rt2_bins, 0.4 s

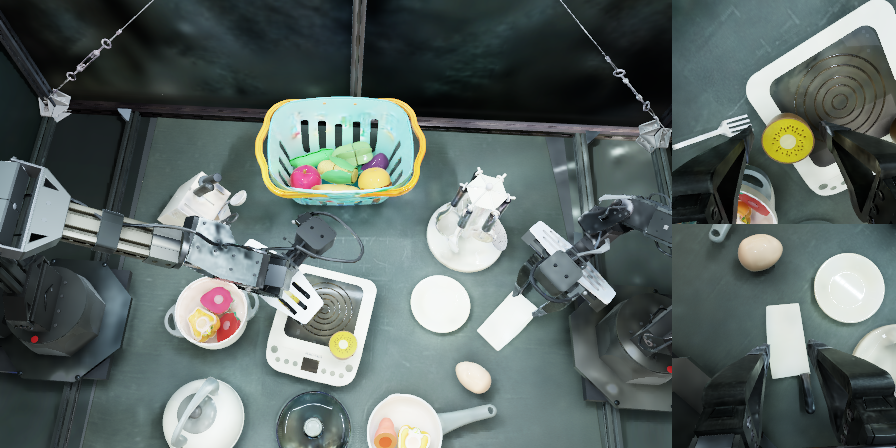R 46 -281 87, -36 46 -81, 74 67 5, 32. L 52 97 56, 19 -16 -97, -64 -77 0, 61. Camera -258 11 1020, 41 2 -91, 5 -100 0

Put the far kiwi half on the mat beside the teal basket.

0 128 128 128 128 128 128 119 128 128 128 128 128 127 13
